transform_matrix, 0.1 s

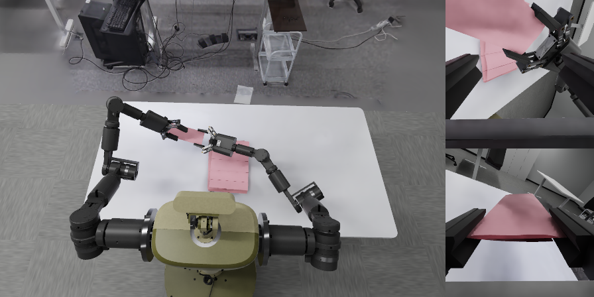R 527 89 209, 35 91 -20, 85 -23 47, 62. L 507 158 262, -6 -79 -61, 11 -61 78, 75. Camera -142 -41 1379, 46 0 -89, 4 -100 2
right matrix: -0.381 0.854 0.354 0.527 0.340 -0.227 0.913 0.089 0.860 0.468 -0.204 0.209; gripper: 0.062
left matrix: 0.993 0.108 -0.057 0.507 0.021 -0.612 -0.791 0.158 -0.120 0.784 -0.609 0.262; gripper: 0.075

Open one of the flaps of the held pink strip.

right matrix: -0.382 0.854 0.354 0.527 0.341 -0.226 0.913 0.089 0.859 0.469 -0.204 0.209; gripper: 0.059
left matrix: 0.997 -0.032 -0.068 0.509 -0.074 -0.503 -0.861 0.163 -0.007 0.864 -0.503 0.282; gripper: 0.078
